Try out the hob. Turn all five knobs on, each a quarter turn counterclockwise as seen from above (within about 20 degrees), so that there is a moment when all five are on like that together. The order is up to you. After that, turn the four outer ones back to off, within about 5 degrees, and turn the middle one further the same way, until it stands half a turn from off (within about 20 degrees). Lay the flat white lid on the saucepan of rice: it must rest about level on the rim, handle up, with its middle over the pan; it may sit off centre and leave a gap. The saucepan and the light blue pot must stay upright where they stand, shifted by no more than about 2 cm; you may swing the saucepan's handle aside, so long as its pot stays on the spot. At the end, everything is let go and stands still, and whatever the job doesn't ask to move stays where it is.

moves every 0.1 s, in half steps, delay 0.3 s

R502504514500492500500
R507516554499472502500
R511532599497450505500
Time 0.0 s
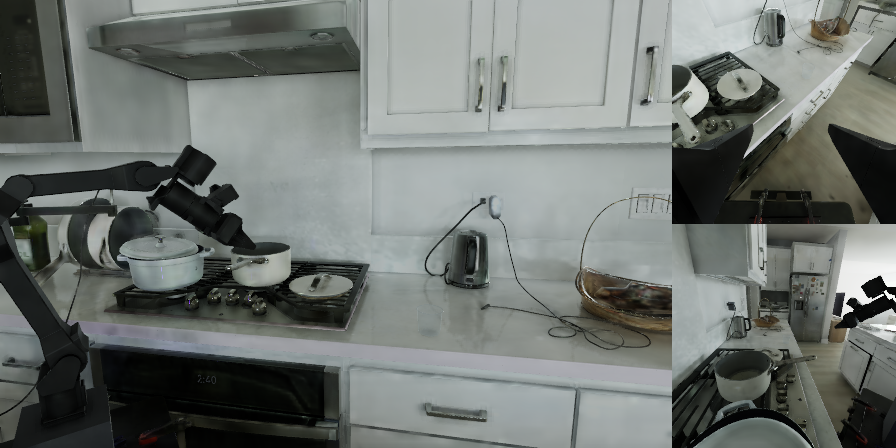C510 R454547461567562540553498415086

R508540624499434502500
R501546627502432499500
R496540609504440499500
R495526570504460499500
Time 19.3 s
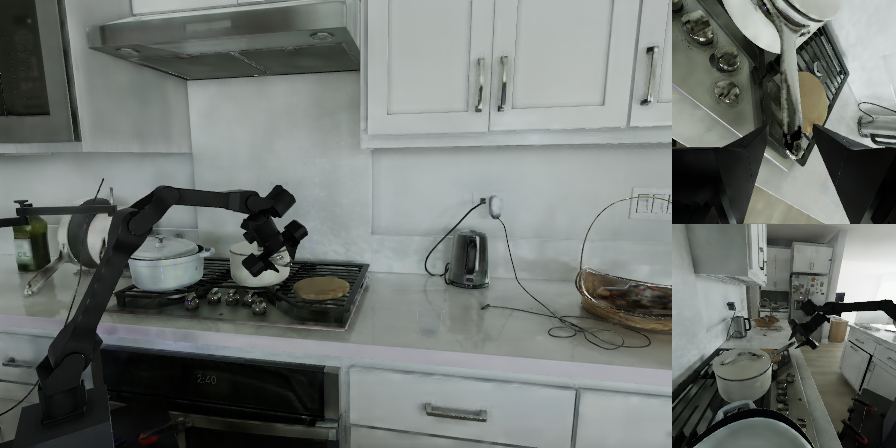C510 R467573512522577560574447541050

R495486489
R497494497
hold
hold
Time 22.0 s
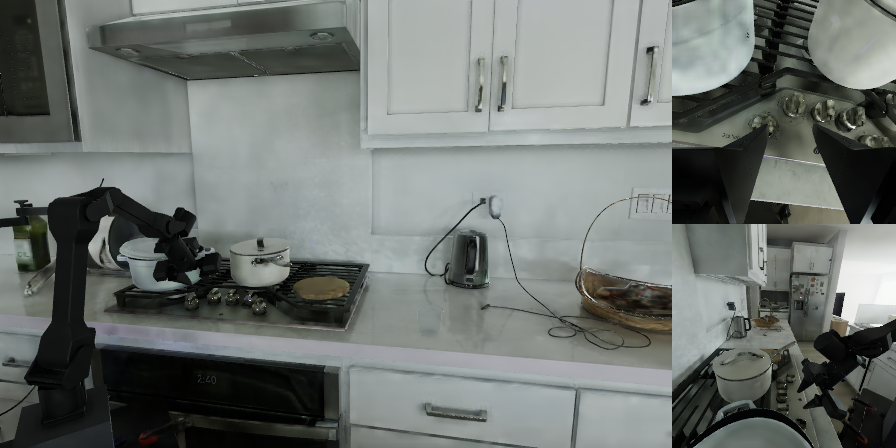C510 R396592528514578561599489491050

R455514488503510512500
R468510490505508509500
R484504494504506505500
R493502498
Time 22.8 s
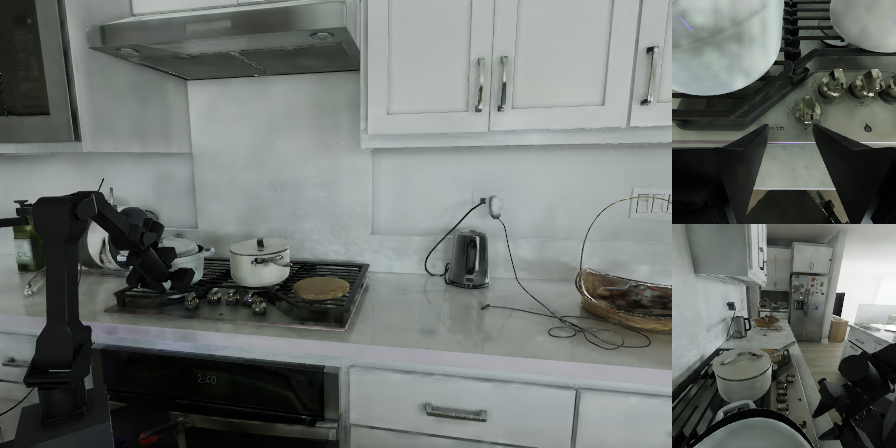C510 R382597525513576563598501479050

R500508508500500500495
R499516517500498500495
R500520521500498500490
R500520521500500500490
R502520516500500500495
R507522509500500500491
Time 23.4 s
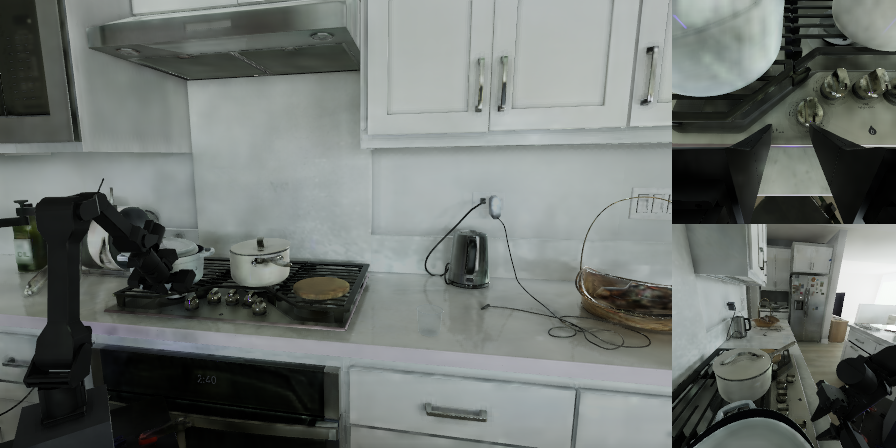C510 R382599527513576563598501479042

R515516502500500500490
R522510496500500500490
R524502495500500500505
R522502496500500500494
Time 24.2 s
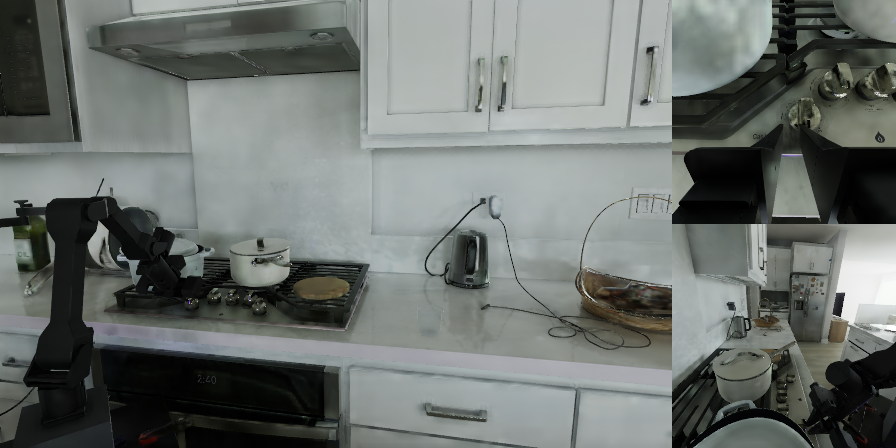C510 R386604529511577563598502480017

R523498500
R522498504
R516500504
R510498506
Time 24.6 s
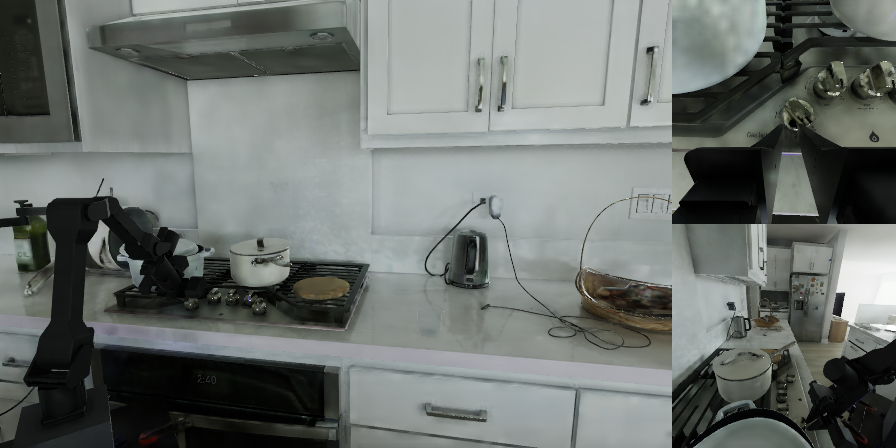C510 R390604528511577563598502480017

R504486499
R500474494
R500476494
R503486510
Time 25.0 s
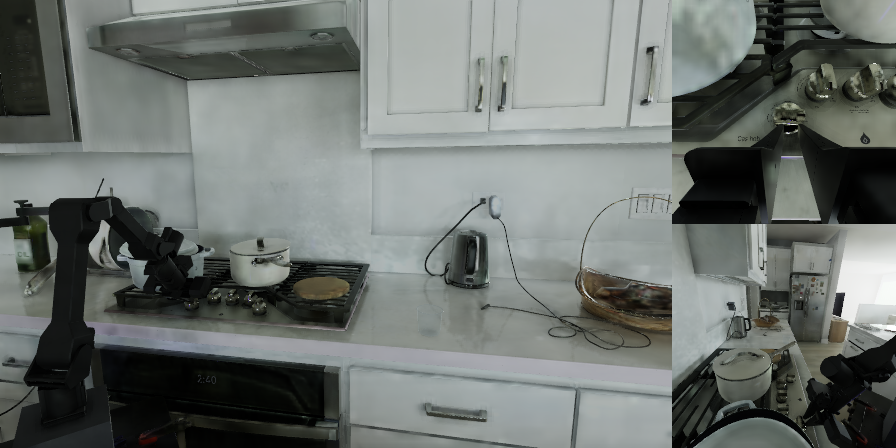C510 R392603528512577563598501479017

R507490523
R508488529
R507490525
R510496526
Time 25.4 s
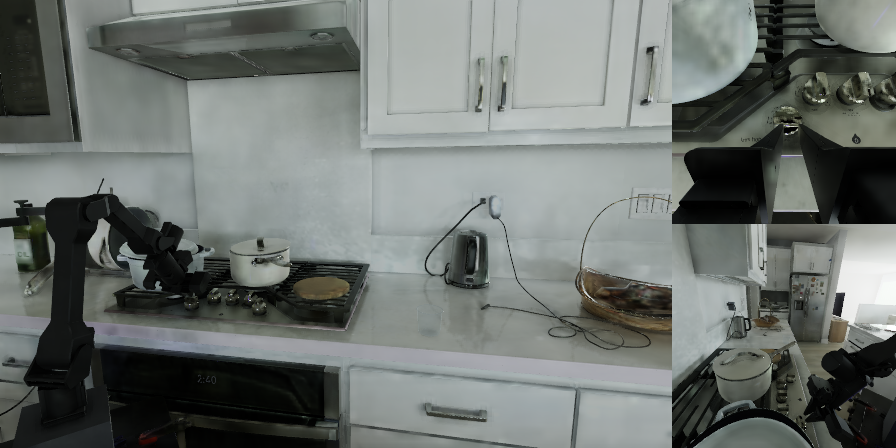C510 R392600530513576563598501479017

R511502526
R514506527
R514506527
R508504523
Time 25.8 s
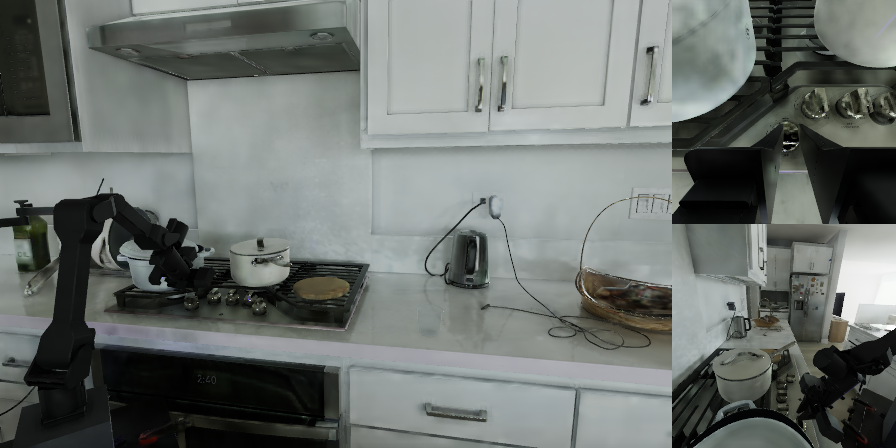C510 R395599535513576563598501479017

R512508511
R516512504
R524510497
R527506494
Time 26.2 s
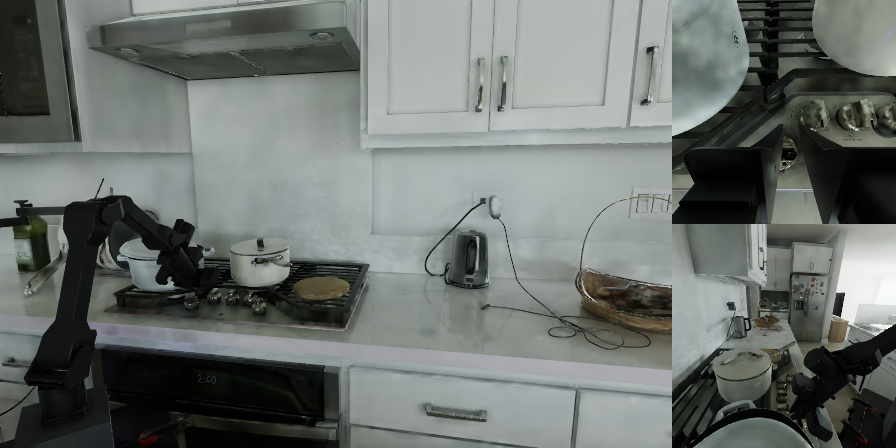C510 R397601539513577563598501479017

R518502497
R515502496
R520500496
R527500494
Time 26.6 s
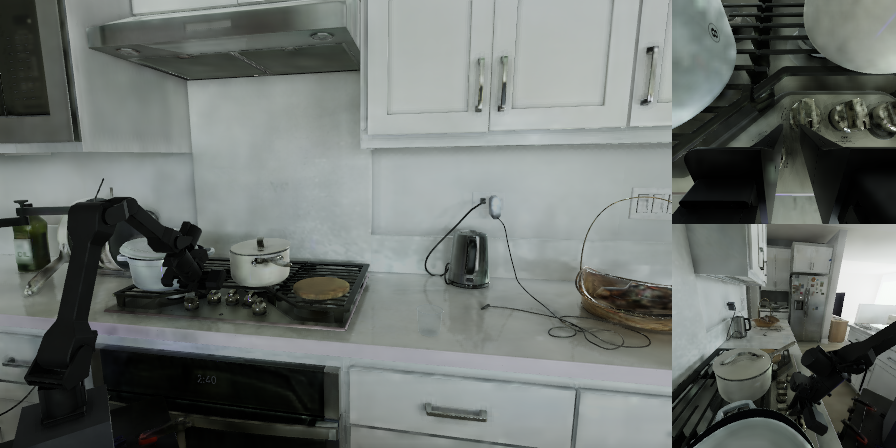C510 R401602538512577563598501479017

R529502494
R530500498
R526500503
R520500505
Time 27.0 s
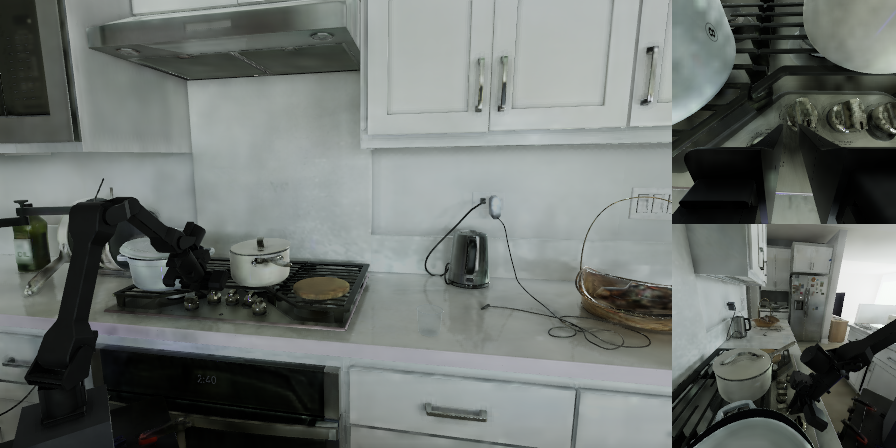C510 R402602537509577563598503482017

R513498503
R509500495
R512498490
R520500488
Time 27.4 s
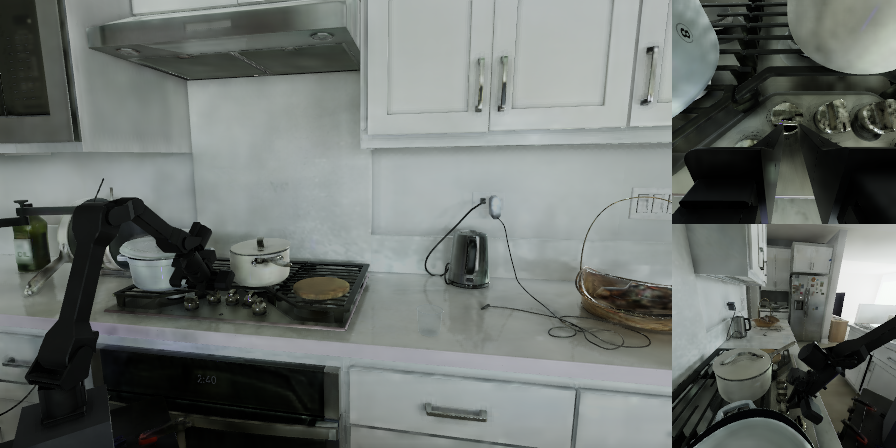C510 R407602537512577563598502479017

R527500492
R528500496
R528500496
R528500496
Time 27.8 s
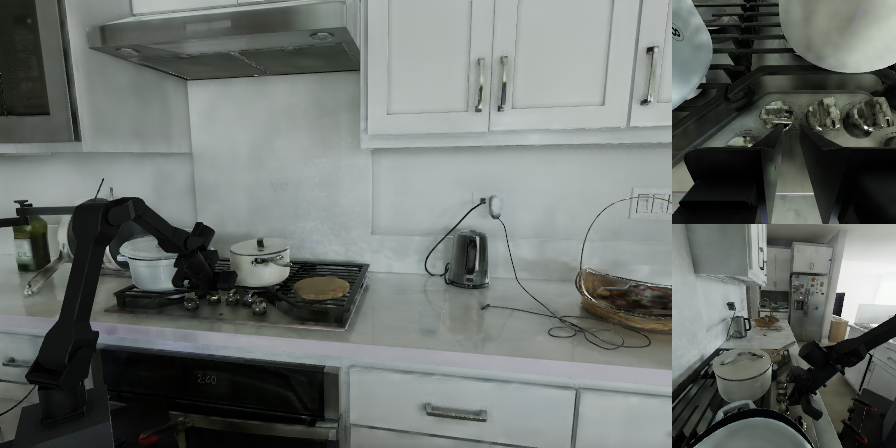C510 R411602535513577563598501479017

R522500496
R520502496
R522502496
R526500495
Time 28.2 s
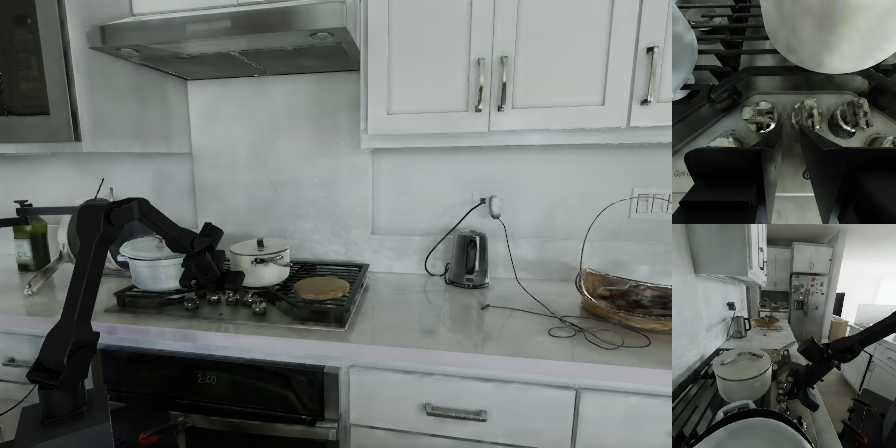C510 R416602535513576563598501479017

R530498496
R529500500
R524500506
R516502504
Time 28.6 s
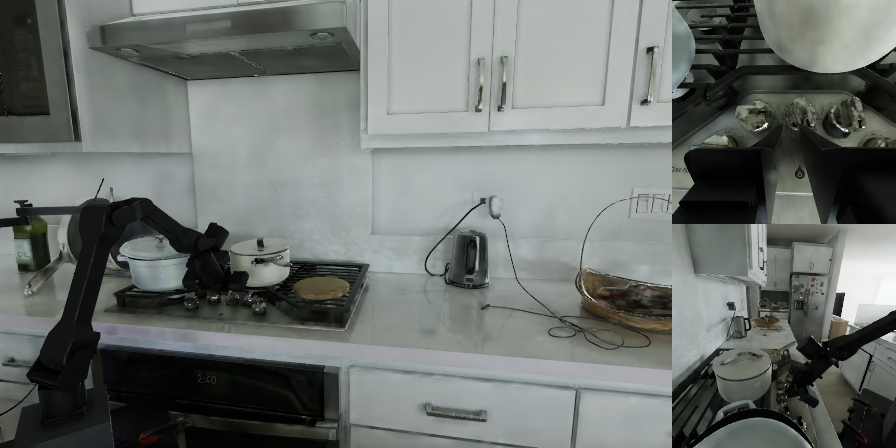C510 R418602534510577563598503481017

R509500502
R509502493
R512502484
R521504486
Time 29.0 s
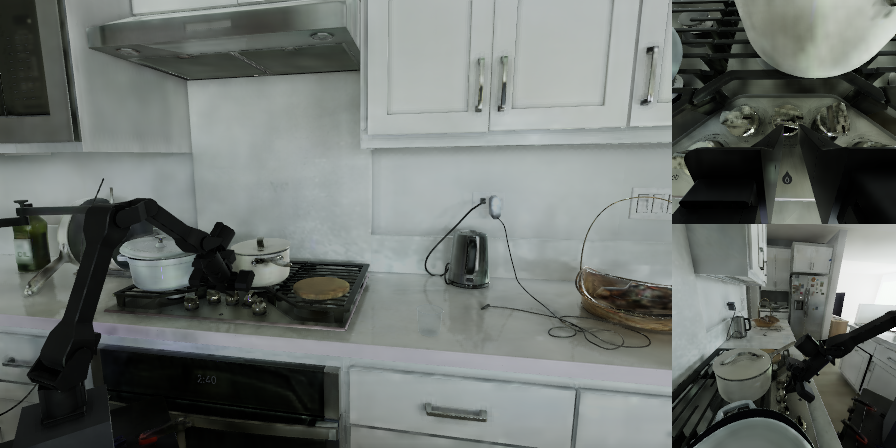C510 R422602535512576564598502479017

R527498492
R526498497
R526498497
R527500494
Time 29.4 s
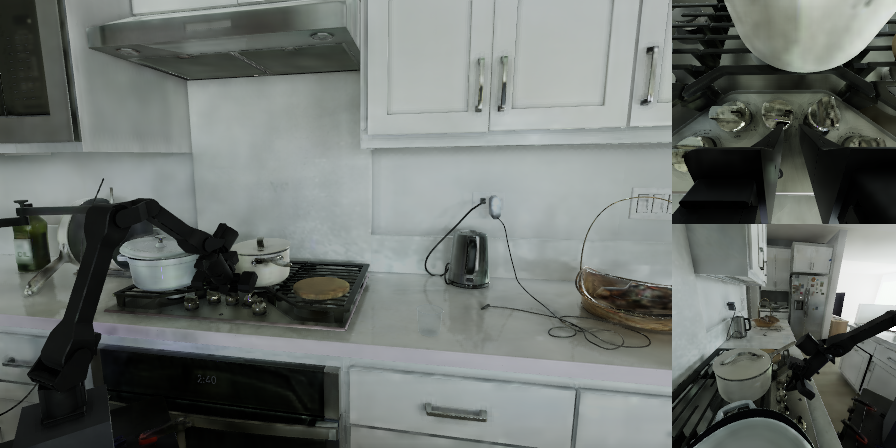C510 R426602532513576563598502479017

R520500496
R520502496
R522498498
R527498494499500498500
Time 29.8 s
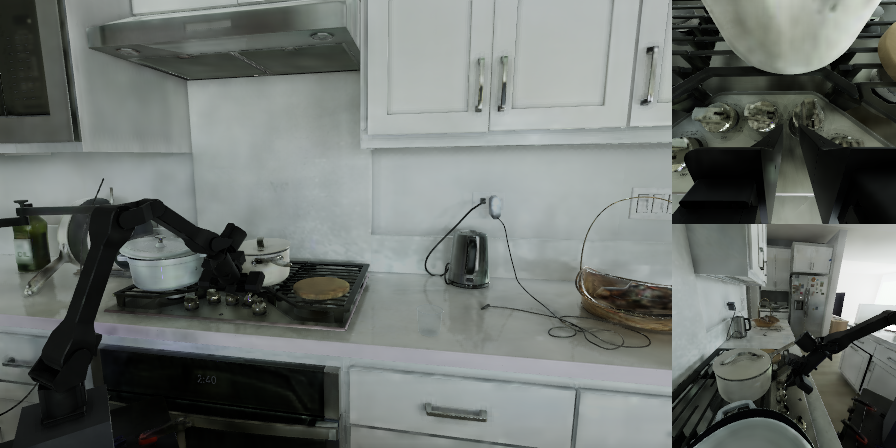C510 R431602531512576563598502479017

R529500494
R530500498
R528498504
R518498505
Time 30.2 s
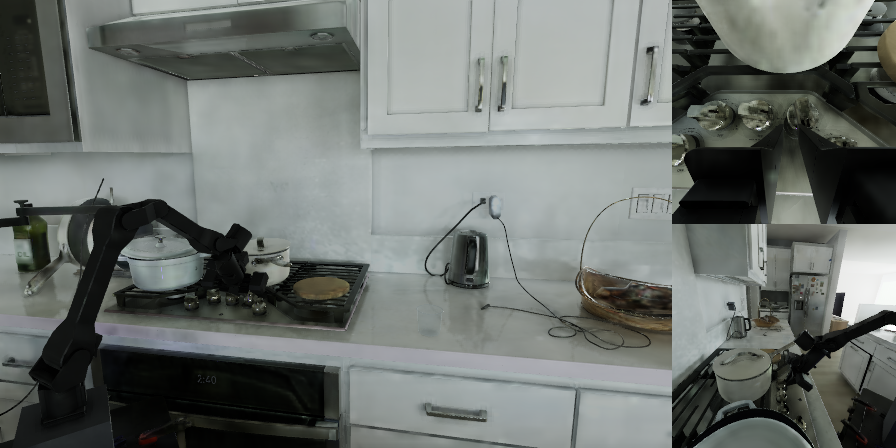C510 R433602531510577563598503481017

R509500502
R500502494
R498500486
R495502476
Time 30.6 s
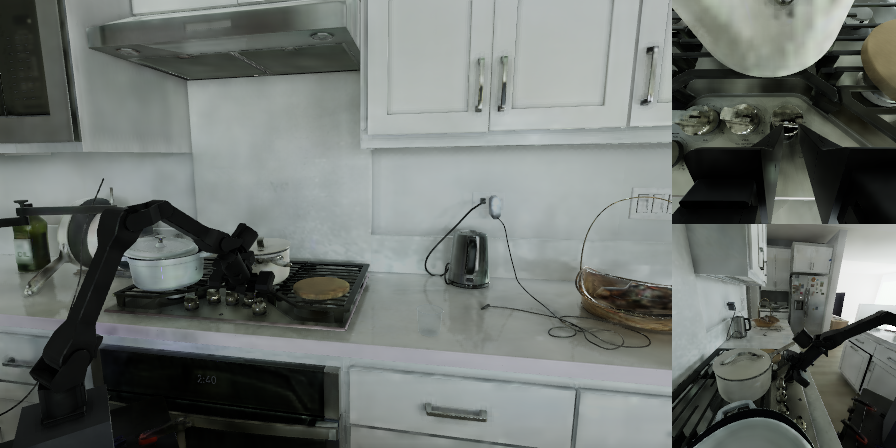C510 R437602531512576563598502479017

R494500473
R496500470
R496500478
R500502479
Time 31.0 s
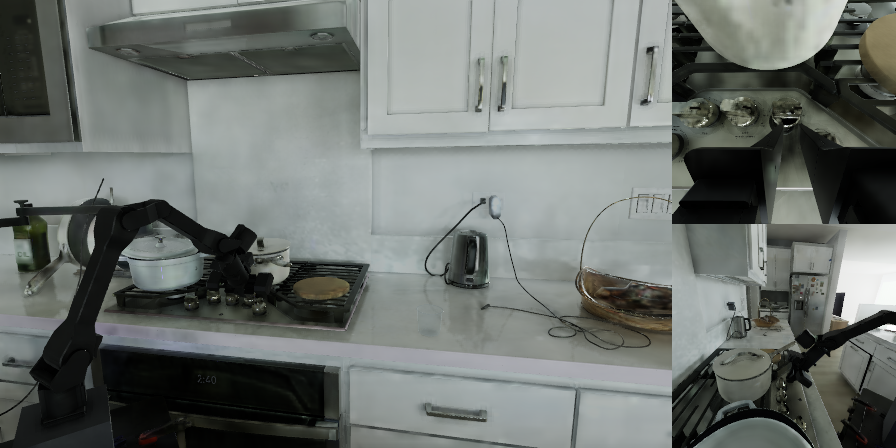C510 R436602527513577563598501479017

R504504476
R504506472
R504506470
R502502479
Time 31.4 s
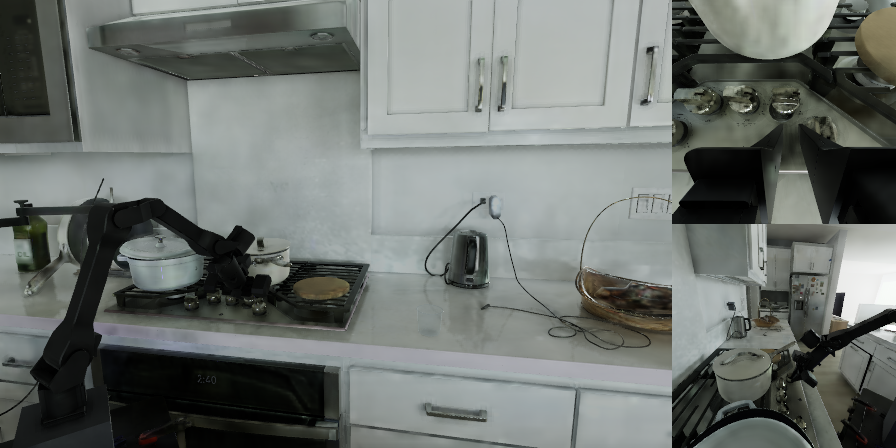C510 R436603522513577563598501479017

R511500488
R523498493
R529498494
R527502492
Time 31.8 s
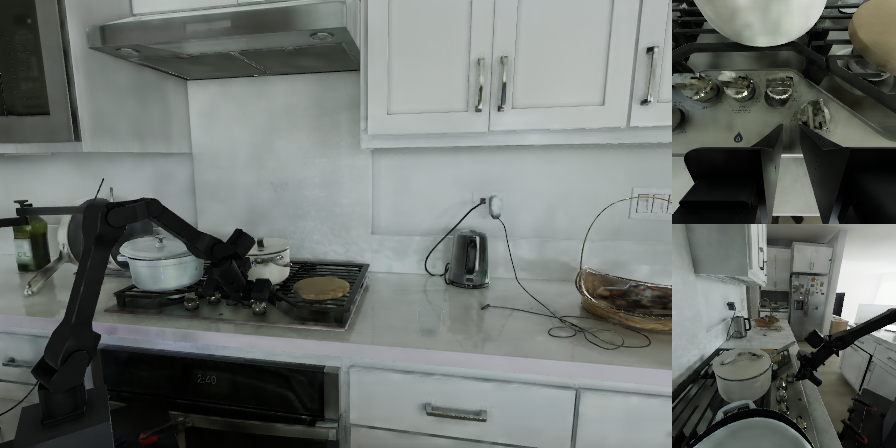C510 R437603518513576563598501479017

R521500494
R523500493
R526498495
R518500499
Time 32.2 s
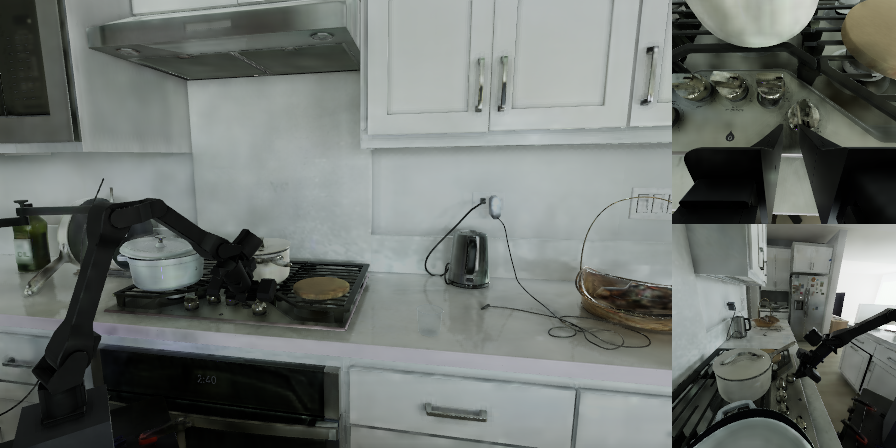C510 R441603517510576564598503480017

R515500502
R511500503
R509502504
R507502502
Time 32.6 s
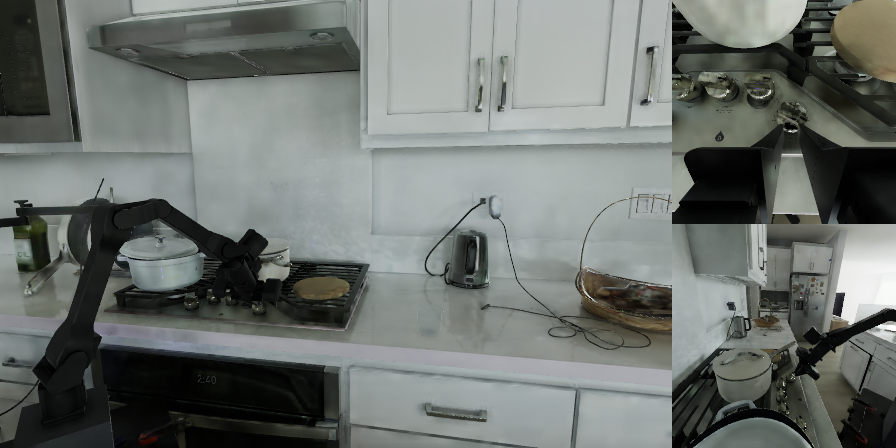C510 R445603516512576564598502479017

R502496493512504497500
R502490485523508493500
R503480487525510493525
R503470495524508495525
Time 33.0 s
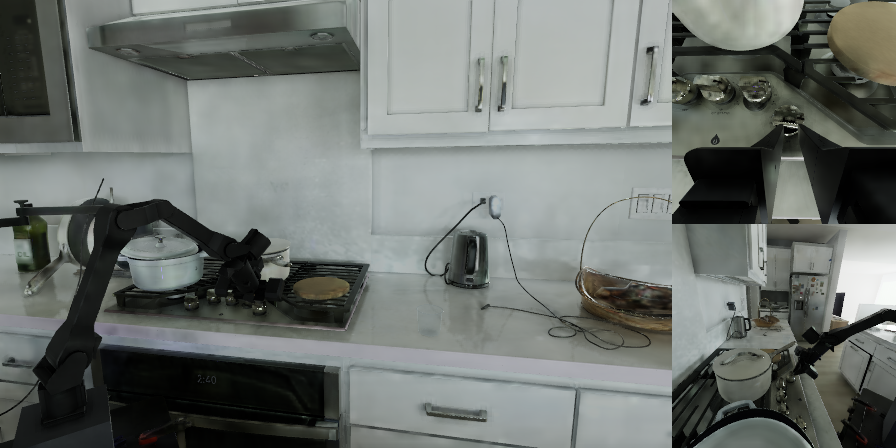C510 R446603516513575565598501479017

R501472498519506495513
R501484498510504497500
R501496498
hold
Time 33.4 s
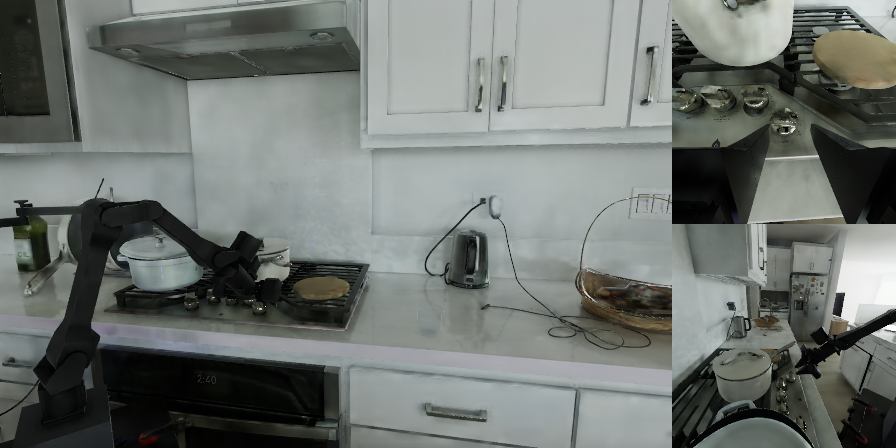C510 R447598515521562576596501473043

hold
hold
R502510506
R501522510
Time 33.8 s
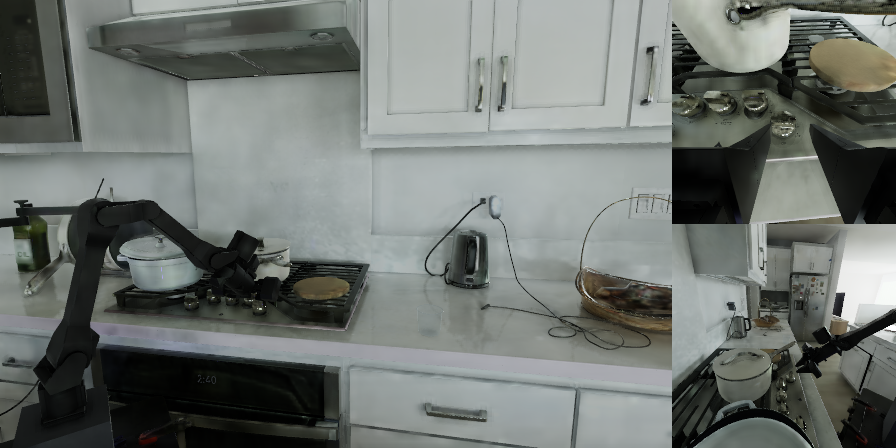C510 R446597515521562576596501472043

R499530511
R500524508
R504514515
R507506523
R504502520
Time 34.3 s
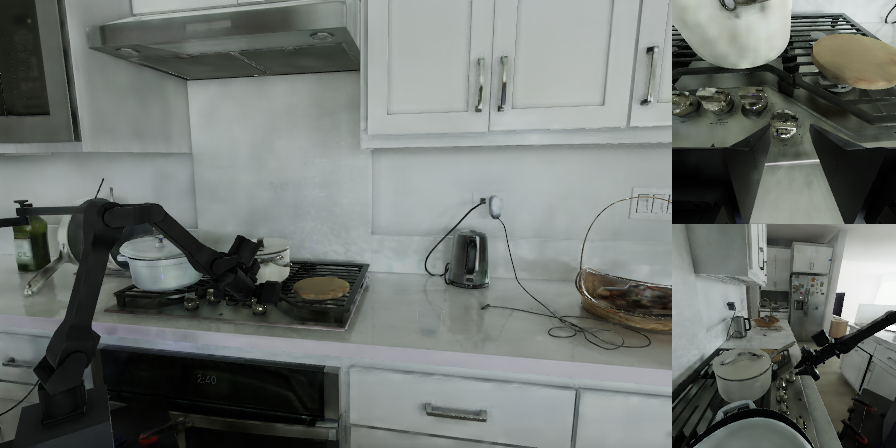C510 R447602516521562576596501472043

R506502515500500500495
R509504516500500500495
R501504512500500500495
R493502506
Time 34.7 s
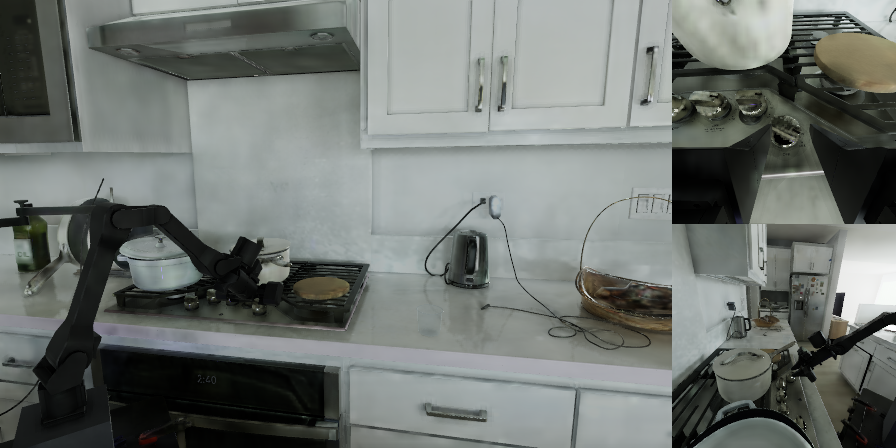C510 R447602520521561576596501473041

R492504502500502500495
R496502501500500500495
R499502498500500500490
R501502498500500500490
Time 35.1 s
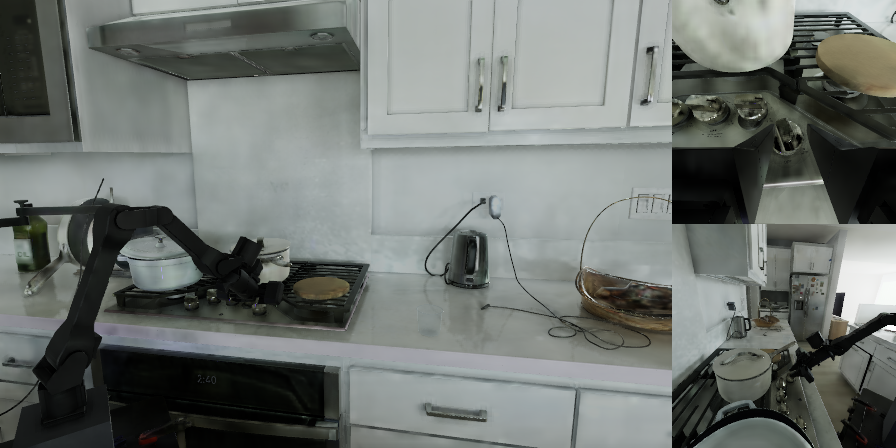C510 R447603522521561576596501472033

R500500500500500500495
R502502499498502501490
R501488498500502500532
R499476498501500502534
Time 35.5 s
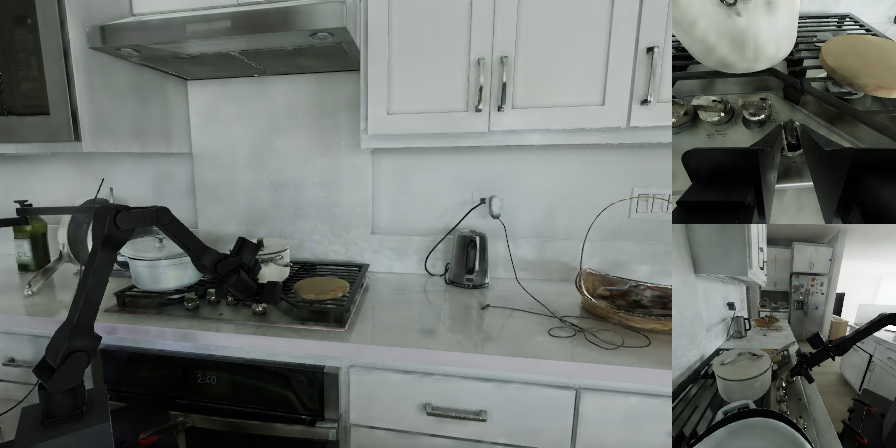C510 R446603522521561577596501473020

R503470497500500500527
R499468498500498500505
R498482499
R490494509500500500495
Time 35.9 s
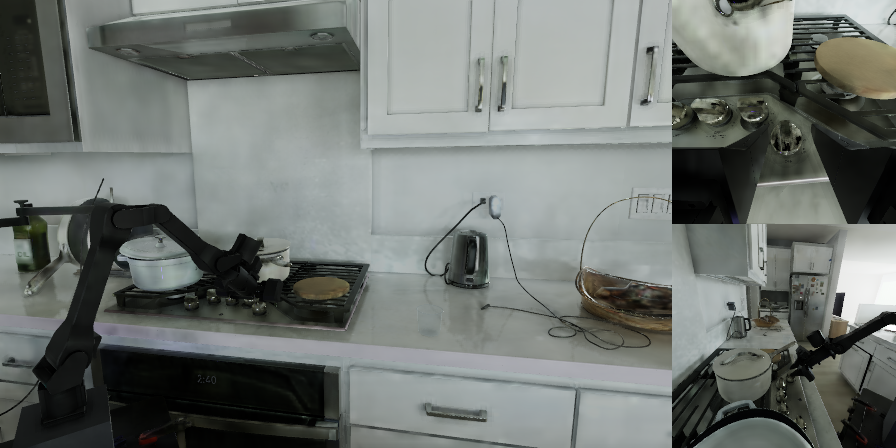C510 R447599522522561576596501472054

R482502518500500500490
R475502522500500500495
R477502523
R479502522500500500496
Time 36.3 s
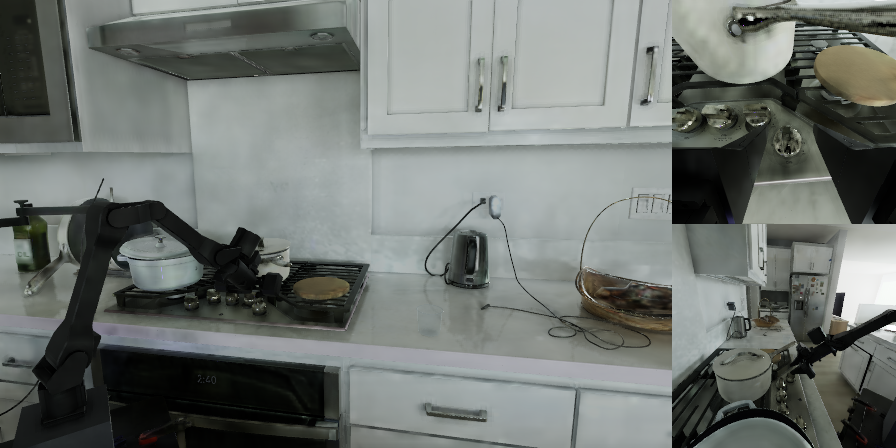C510 R445597523522561576596500472040

R479502522500500500493
R477500523
R479502521
R485502515
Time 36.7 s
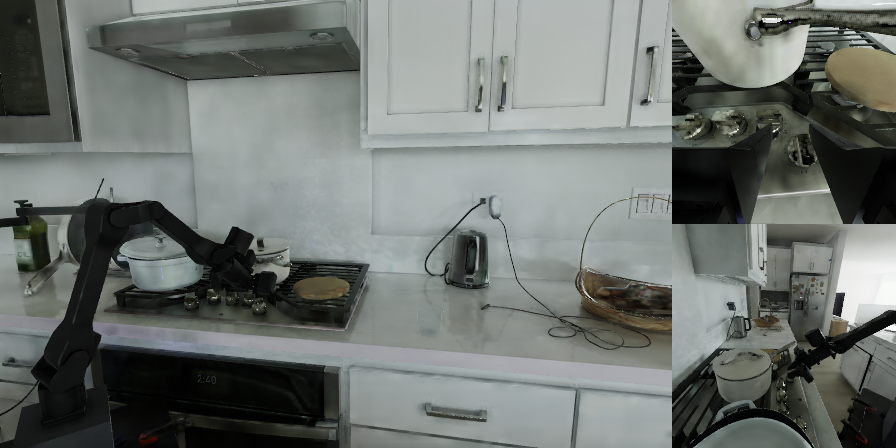C510 R441597527522561576596500472035

R494514508
R495524505
R495528504
R498518515
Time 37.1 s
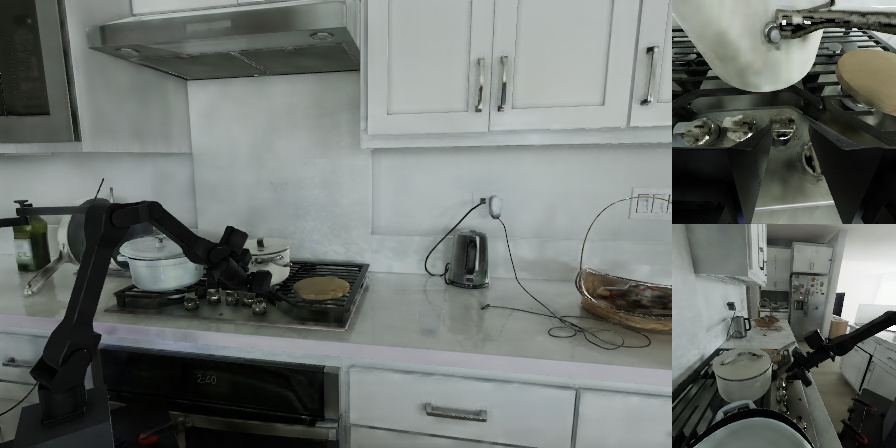C510 R438598530522561576596500472040

R503508524
R504502520
R507500517
R509502516
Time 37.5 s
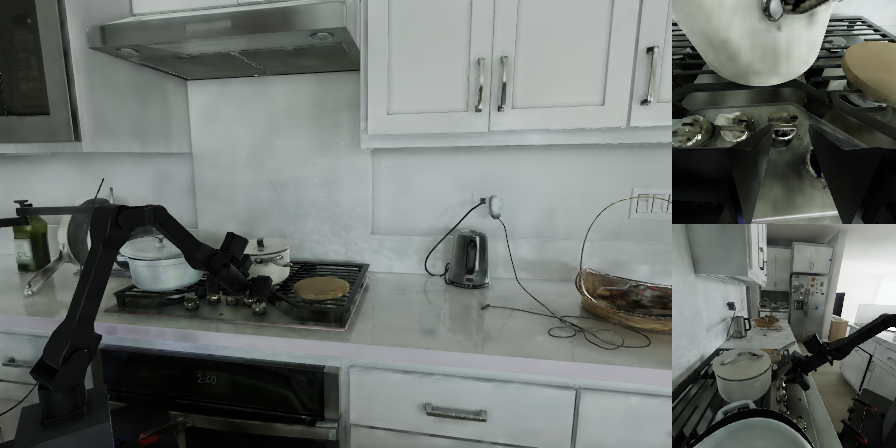C510 R438602533522562576596501472040

R500500515500500500495
R488502510500500500495
R490502503500500500490
R496504499499500502490
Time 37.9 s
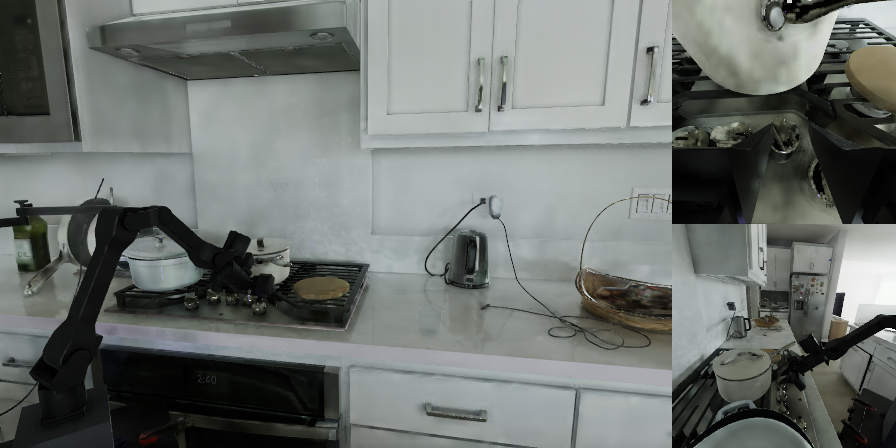C510 R439601536522561576596500472038

R498502501501500502495
R502500499500500500490
R502500499499500498490
R502500499499500498490
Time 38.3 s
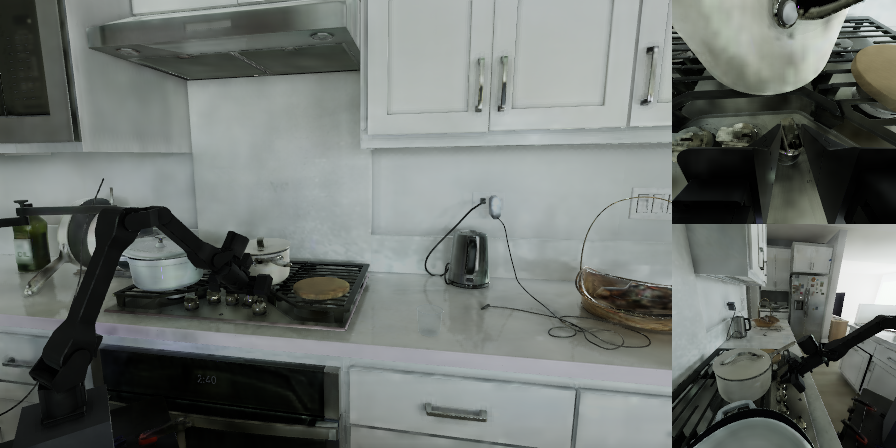C510 R437602537521561576596501473023

R501490498500500500537
R501478498500500500536
R501468498500500500525
R498466499
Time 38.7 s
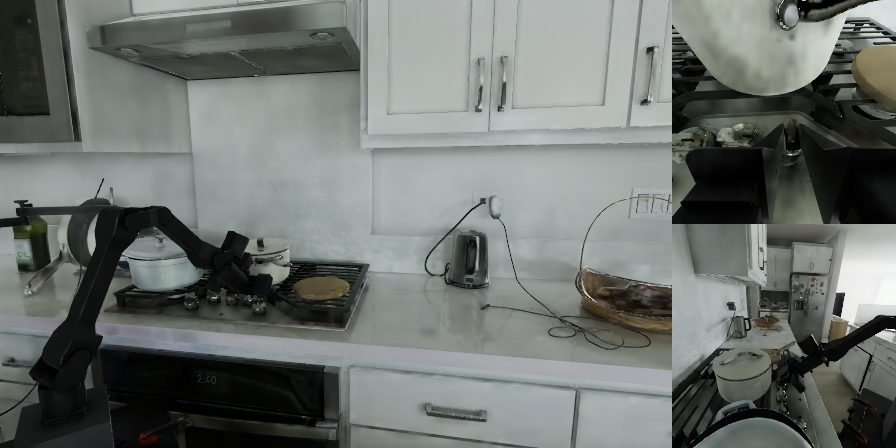C510 R438602536521561576596501473026

R496480501
R485492498500494500495
R474502495500492500490
R467504495500490500490
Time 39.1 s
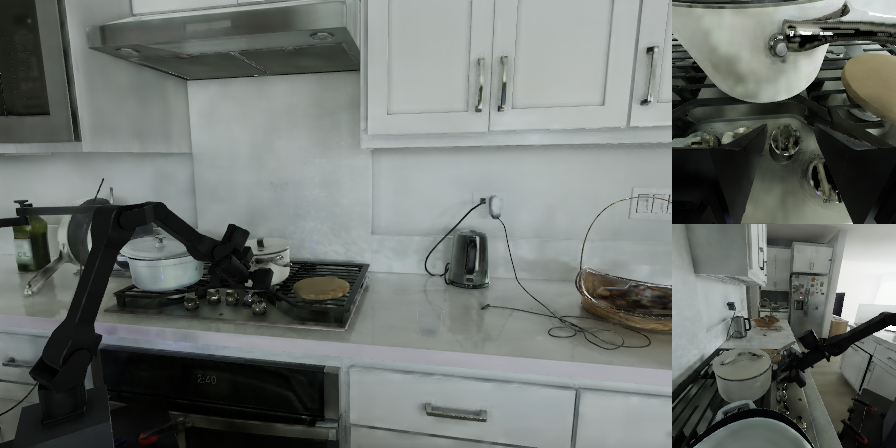C510 R438596536522562576596501472051

R469502494502488499494
R467502493502488499495
R467502493500488500500
R467502495500490500500
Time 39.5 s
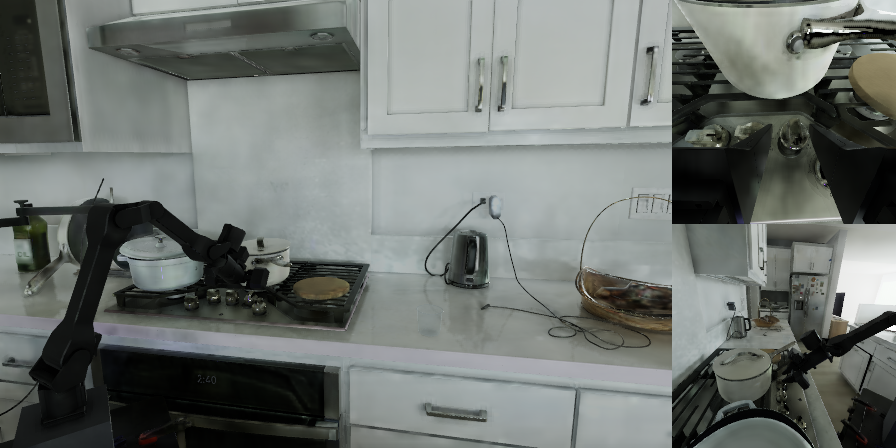C510 R433597534518562577597501477036

R469502494500490500500
R468506499500492500500
R470508504
R469510507
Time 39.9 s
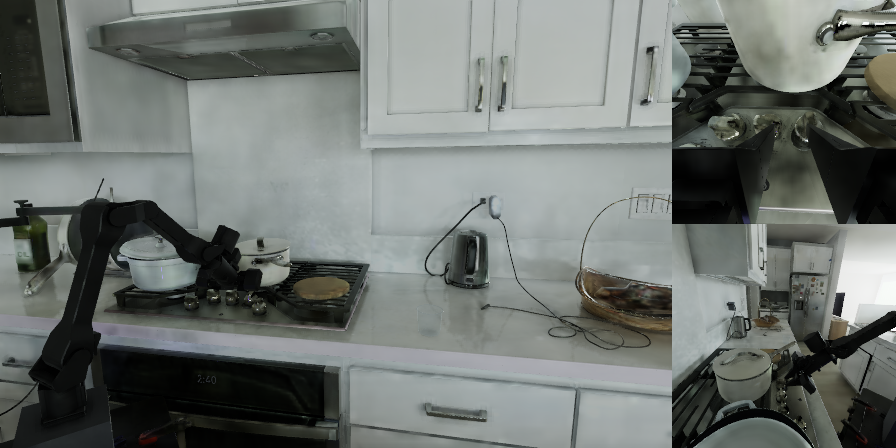C510 R427598533513562578598501483035

R471512506
R471512506
R478506504
R491506505
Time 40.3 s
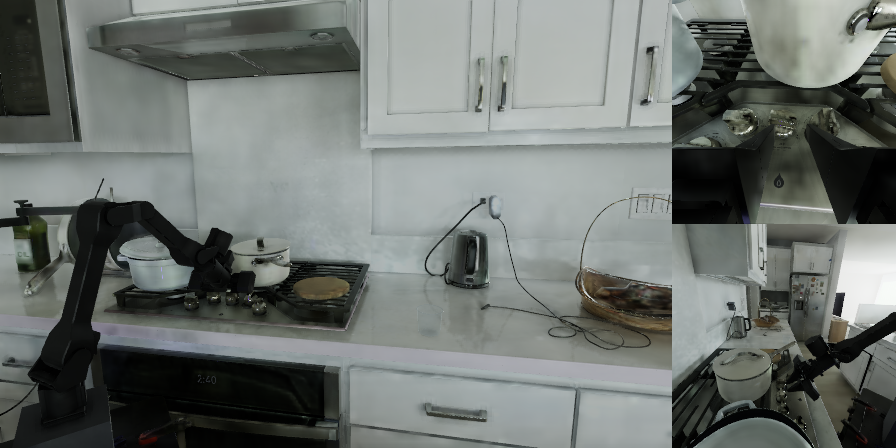C510 R422600533512562578599501485035

R498508507
R502504514
R501500518
R502498520
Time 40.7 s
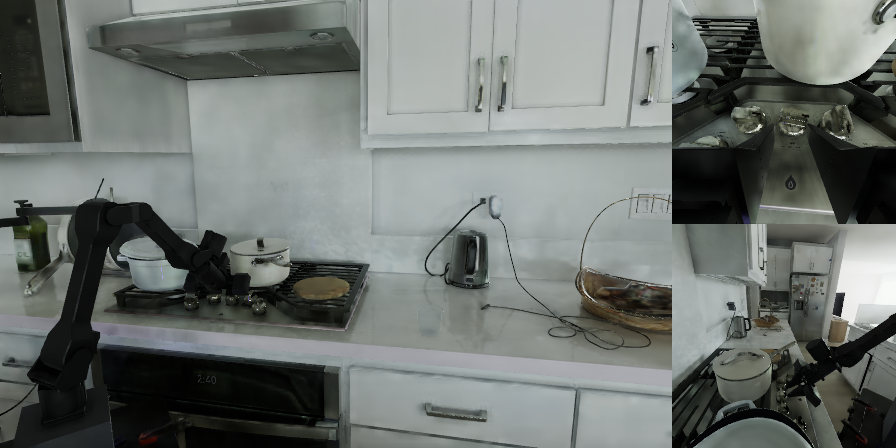C510 R420601534512562578599501485035

R500500521
R496498522
R494500523
R496500516
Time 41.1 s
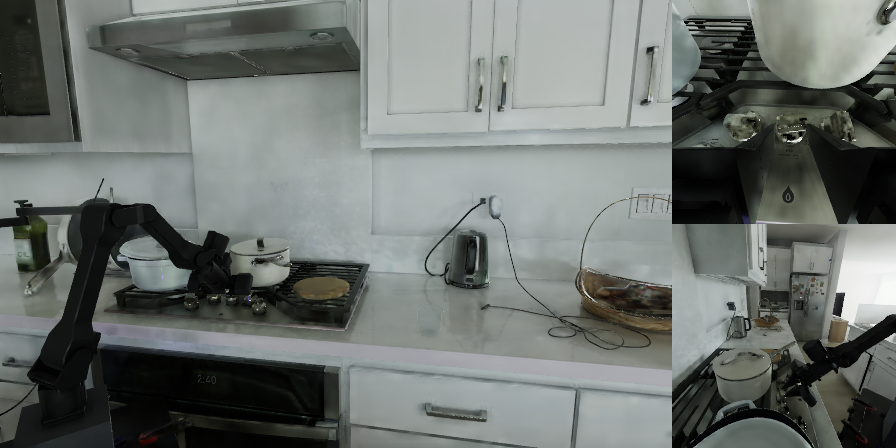C510 R421602537512562578599500484036

R500500506500498500495
R502502501500500500495
R504502499500498500490
R503502497500498500490
